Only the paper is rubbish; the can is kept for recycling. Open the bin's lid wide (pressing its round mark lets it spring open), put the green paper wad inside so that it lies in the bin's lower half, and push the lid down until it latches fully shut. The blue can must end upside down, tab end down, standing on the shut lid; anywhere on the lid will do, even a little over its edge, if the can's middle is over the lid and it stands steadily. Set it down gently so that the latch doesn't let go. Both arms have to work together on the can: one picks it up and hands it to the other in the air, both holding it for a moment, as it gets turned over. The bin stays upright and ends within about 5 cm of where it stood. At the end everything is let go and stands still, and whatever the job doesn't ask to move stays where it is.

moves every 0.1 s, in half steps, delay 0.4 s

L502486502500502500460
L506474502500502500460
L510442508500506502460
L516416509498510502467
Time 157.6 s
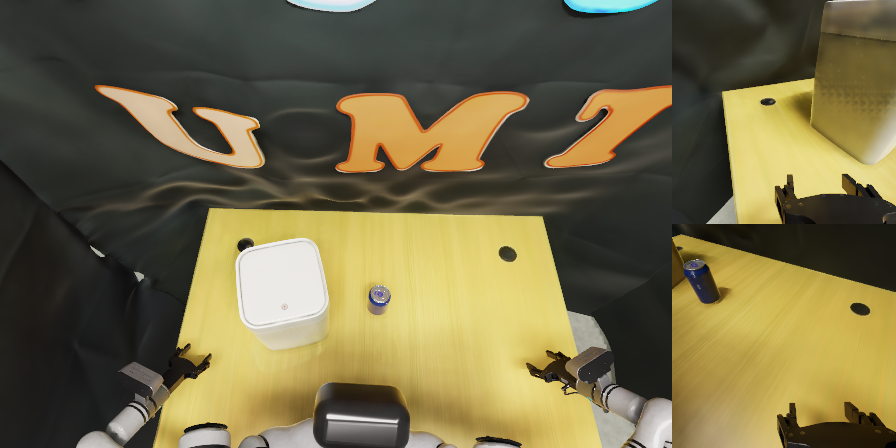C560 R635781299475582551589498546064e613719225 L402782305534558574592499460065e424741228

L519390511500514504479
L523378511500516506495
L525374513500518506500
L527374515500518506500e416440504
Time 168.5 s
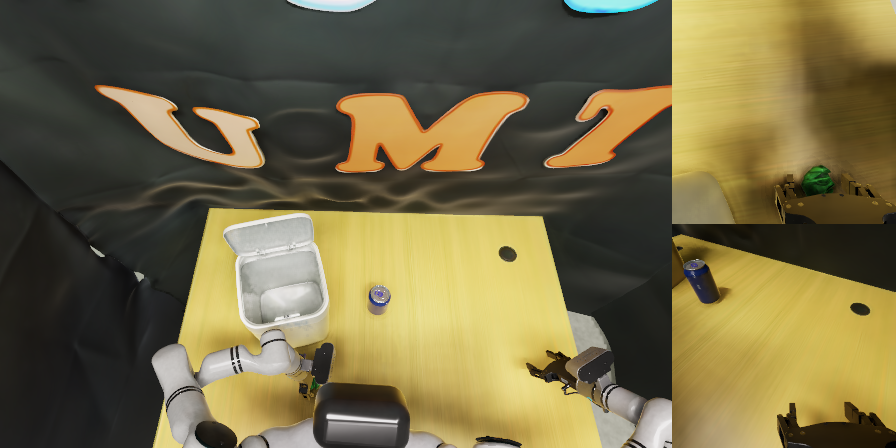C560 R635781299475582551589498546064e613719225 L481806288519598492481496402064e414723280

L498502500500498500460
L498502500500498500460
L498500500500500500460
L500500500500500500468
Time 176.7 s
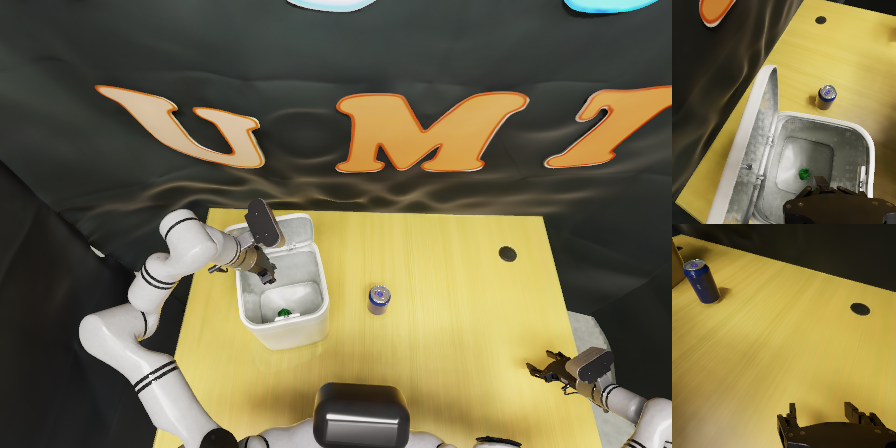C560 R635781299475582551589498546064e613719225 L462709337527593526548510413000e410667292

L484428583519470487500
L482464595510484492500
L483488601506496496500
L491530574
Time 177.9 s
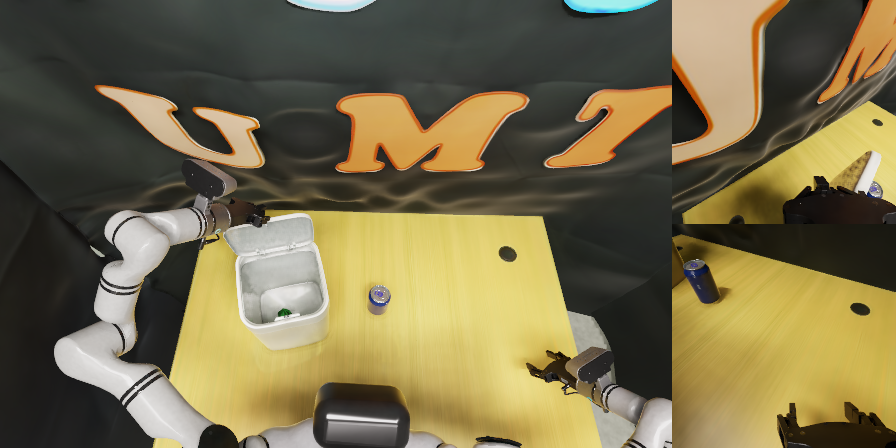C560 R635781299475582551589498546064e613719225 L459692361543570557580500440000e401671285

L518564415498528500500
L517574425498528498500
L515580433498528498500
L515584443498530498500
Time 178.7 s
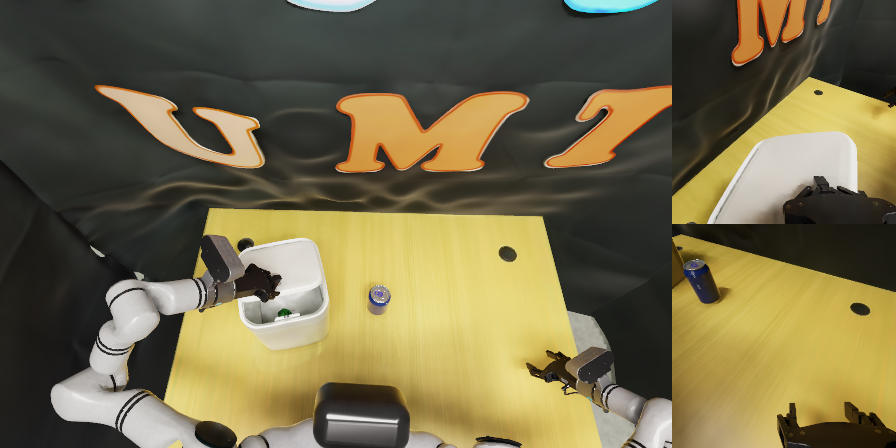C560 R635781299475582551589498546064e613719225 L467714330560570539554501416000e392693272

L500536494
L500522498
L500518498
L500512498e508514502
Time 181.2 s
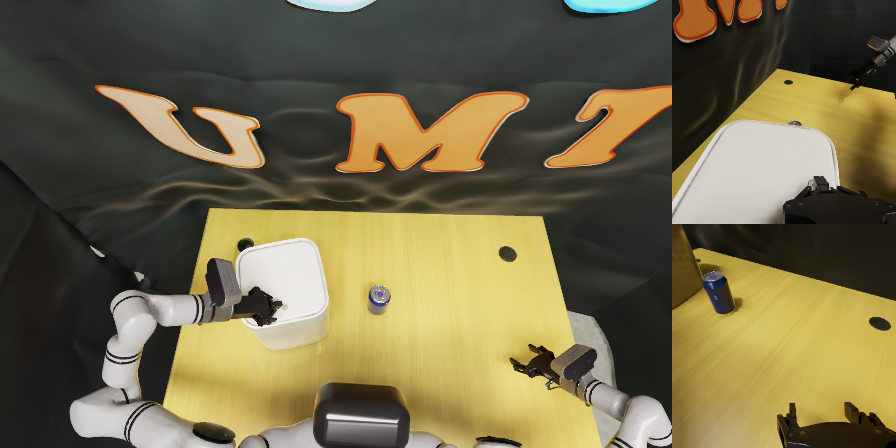C560 R619782305465576555584500554064e608725226 L465724320567570526537499407000e392705266

R372510548517482517500 L500490502
R372510548519482517500 L502492502
R372510548519482519500 L502492502
R372514548517482519500 L502494502
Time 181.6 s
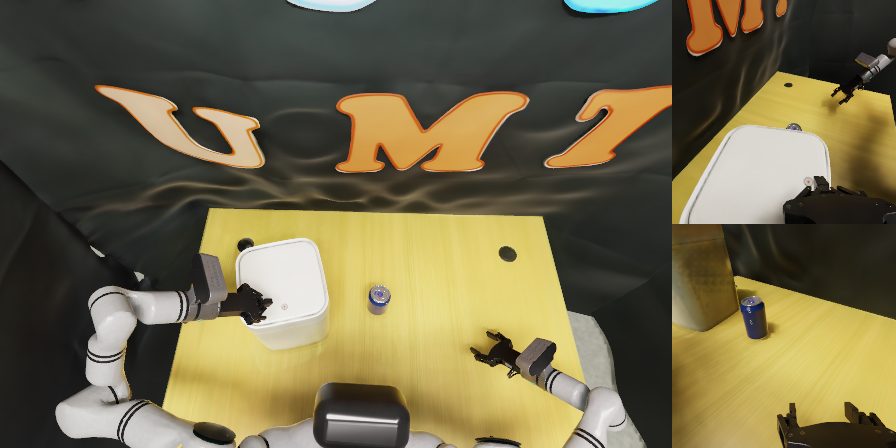C560 R596785313450565557577503564064e600733228 L462718319567570526537500407000e390700267

R372514550517482519500 L502494502
R390518549515484517500 L502494502
R406520548513484515500 L502496502
R438514537509490512500
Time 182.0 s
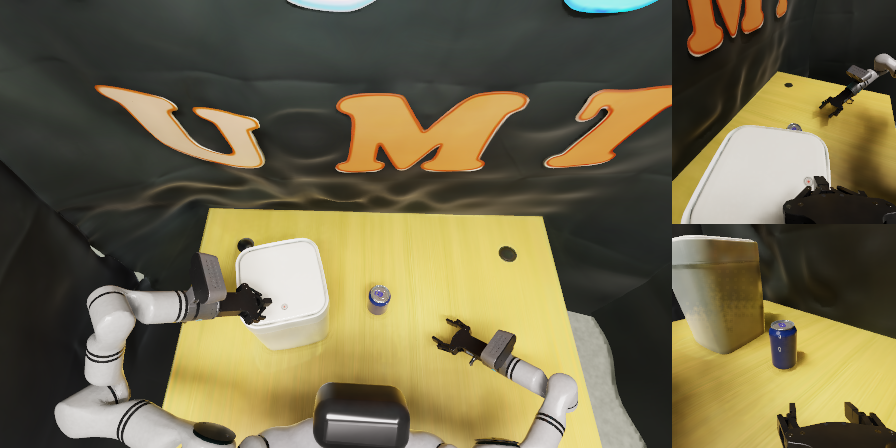C560 R570788322435550557567502574064e591739235 L462718319567570526537500407000e390699267

R461506526504494508500
R485504515
R496498506
R502498504
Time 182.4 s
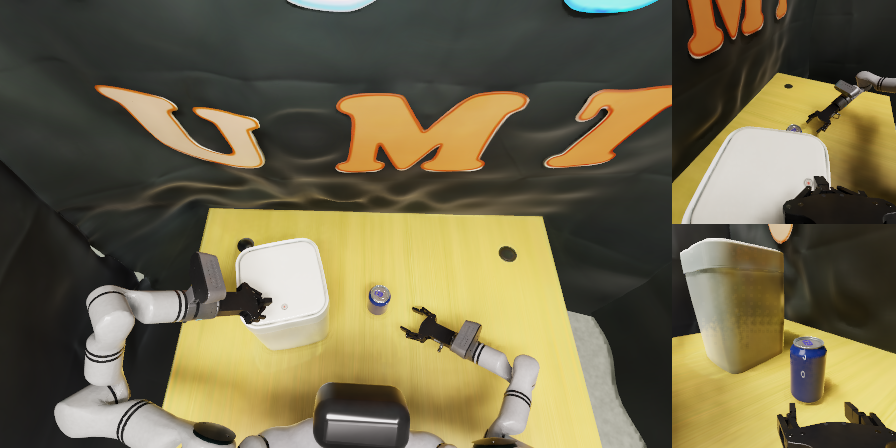C560 R549792331424537553557500582064e586742246 L462717319567569526537500407000e390699267

hold
hold
hold
R492500510
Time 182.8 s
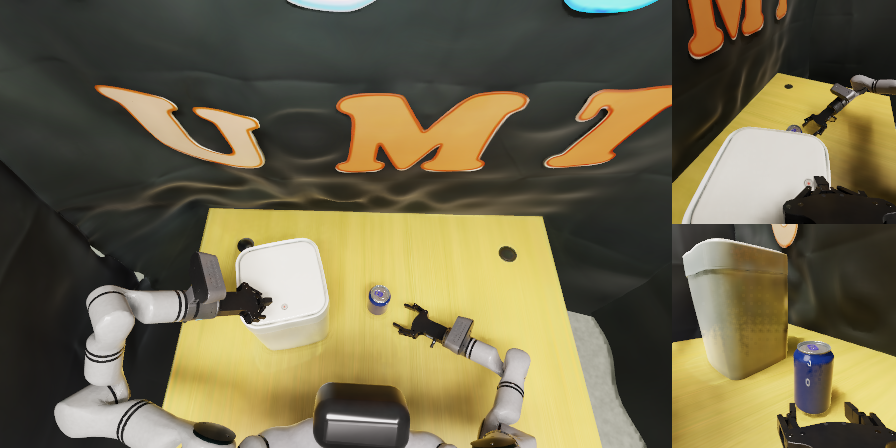C560 R546793334422534552556500583064e585741251 L462717319567569527537500407000e390699267

R483502517
R463504528
R450506536
R451504530
R461502522
R471502515
R473502513
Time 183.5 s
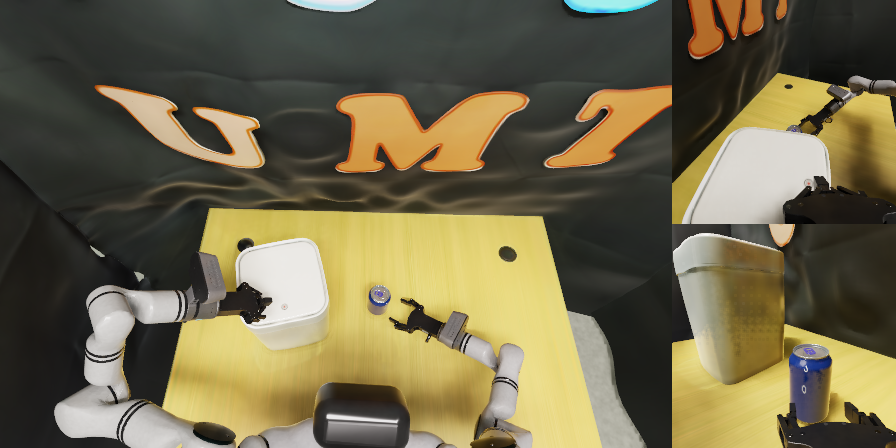C560 R542793339422534553556500583064e583741254 L462717319567569527537500407000e390699267

R476504509
R478502507e502498502
R486502503e506498500
hold
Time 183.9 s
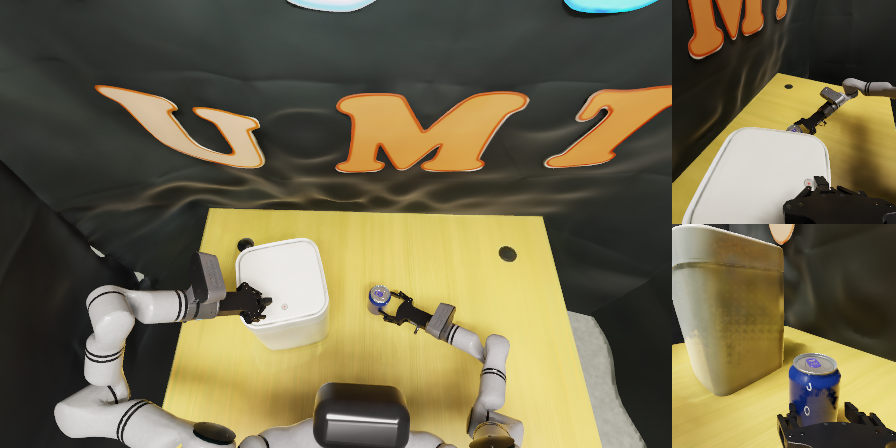C560 R535793344422534553556500583064e580741257 L462717319567569527537500407000e390699267

hold
hold
hold
hold
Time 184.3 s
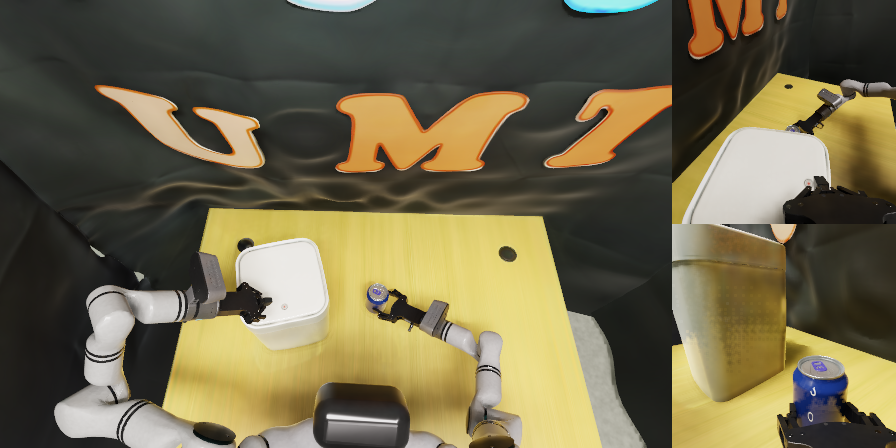C560 R532793345422534552556500583064e580741258 L462717319567569527537500407000e390699267

R500500500500500500460
R502500500500500500460
R500500500500500500460
R500500500500500500460
R500500500500500500460
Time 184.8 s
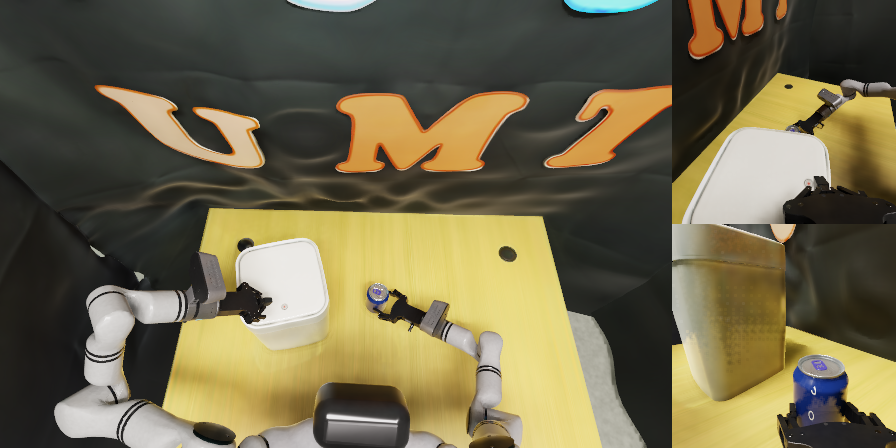C560 R532793345422534552556500583063e580741258 L462717319567569527537500407000e390699267

R502486502
R504472504
R504438504510498498490
R506412502516494497490
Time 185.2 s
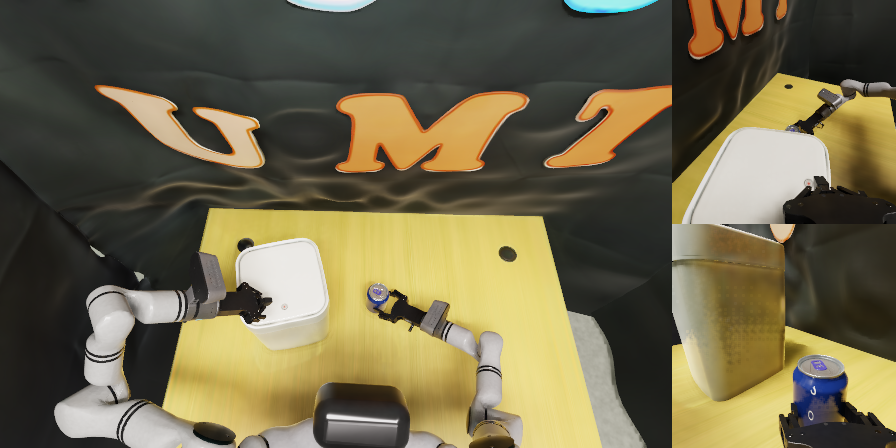C560 R532793345422534552556500583061e580741258 L462717319567569527537500407000e390699267

R496400490534488498490 L506498502494500496540
R487400481552482496490 L512494503488498493540
R479404473560480499490e511500481 L526488505471492485540
R475408471562478499490e512498491 L538484506457488480535
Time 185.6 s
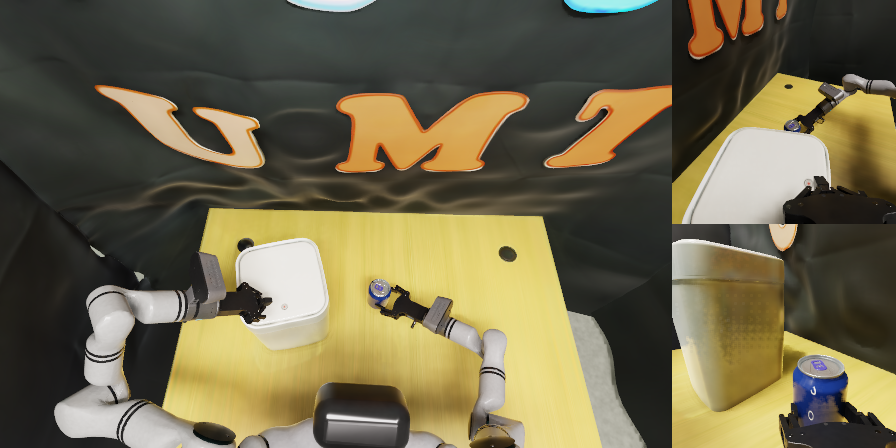C560 R533784346422533553555497583061e581742255 L462717319567569527537500407000e390699267

R479412471560480499490 L547478510451486476522
R477410471562480499490 L551476512449486472511
R475408471562478499490 L555478513447486470500
R475408471562478497490 L555480513445484471500
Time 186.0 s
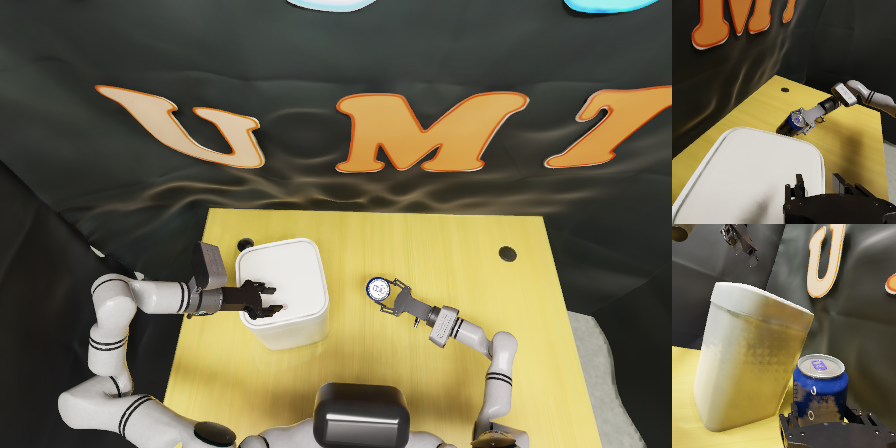C560 R529764342415514551543462582061e582742251 L466716320572567519541482411048e392698271

R477406471562478497490 L555482513447484470500
R477408471562478497490 L553484514446486468500
R475406473562478497490e516474549 L553486516444486469500
R471404473564476497490e515468557 L553488516445484471500
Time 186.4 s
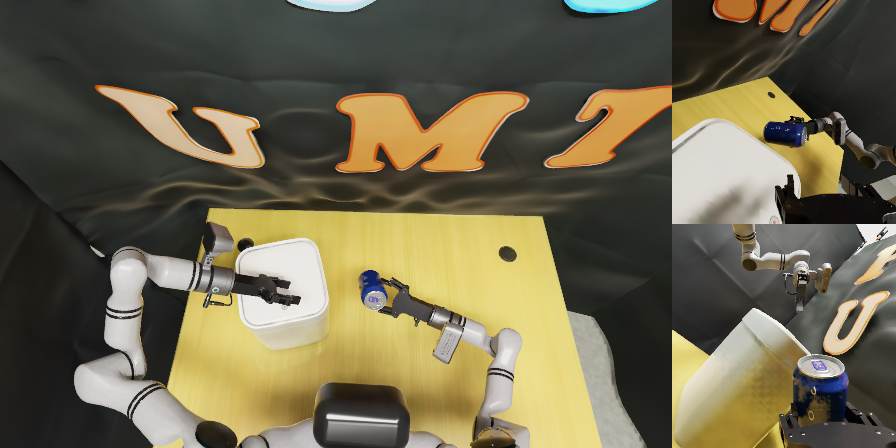C560 R524746335408495539530427561060e583741254 L476712323583556504543441432064e397698280

R465406486554480497490 L549490514449486472500
R458406500544484498490 L543492514453488474500
R466430504530490499490 L529496511467490482500
R478454505516494499490 L518498505481494489500
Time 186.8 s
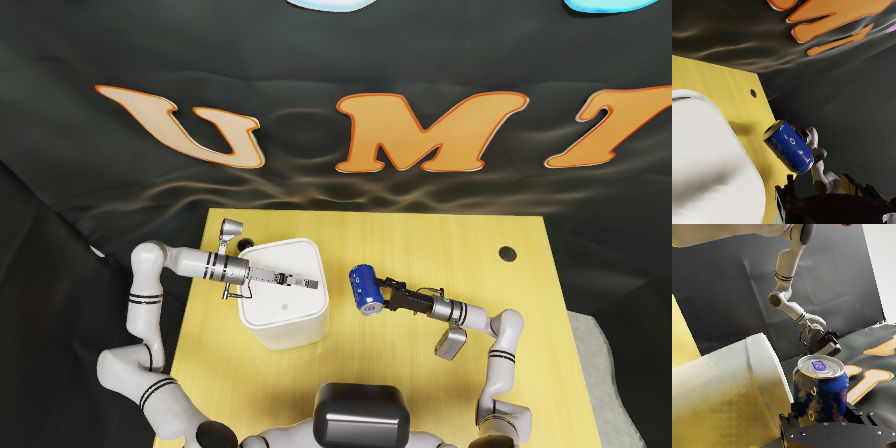C560 R519727330403484519521406525060e584737263 L487708327593536496532411467064e403703284

R490480504506498500490 L508500502492498494500
R498492504
hold
hold
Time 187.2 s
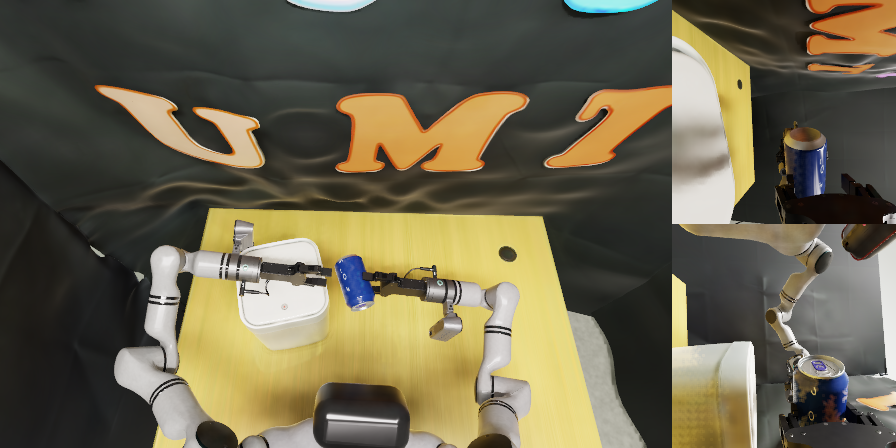C560 R512711329402482505518402501060e584732273 L494707329598519496519402497064e406710284

R500496500
R500496500
hold
L512504497
